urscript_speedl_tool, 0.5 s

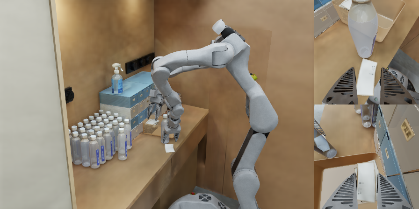R -36 889 2144, -23 89 -40, -86 0 51, 58. L 82 938 1878, -10 88 46, 98 0 21, 75. Camera 991, 0 34 94, 100 0 0

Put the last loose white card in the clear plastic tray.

speedl(in_tool([0.037, -0.007, -0.071, 0.00, 0.00, 0.00]), a=5) # right
rq_move(132) # right
speedl(in_tool([0.000, 0.000, 0.000, 0.00, 0.00, 0.00]), a=5) # left
rq_move(93) # left
